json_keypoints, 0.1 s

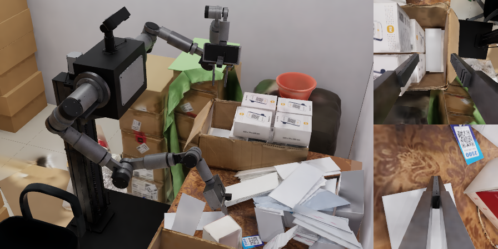R 607 -244 18, 56 -19 -81, 14 -94 32, 0. L 408 226 353, 3 -27 -96, -100 -9 -1, 48. Camera 872 -1473 1331, -28 78 -56, 94 34 0
{"right": {"points": [539.9, -220.9, 114.4, 605.6, -234.7, 14.4, 608.4, -253.4, 20.9]}, "left": {"points": [404.0, 258.2, 468.8, 374.0, 222.4, 353.2, 441.3, 228.8, 353.6]}}

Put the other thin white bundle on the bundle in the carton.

{"right": {"points": [526.6, -226.7, 112.9, 591.6, -240.5, 12.5, 594.5, -259.2, 18.9]}, "left": {"points": [404.6, 256.3, 470.4, 374.6, 220.3, 354.8, 442.4, 226.8, 355.3]}}
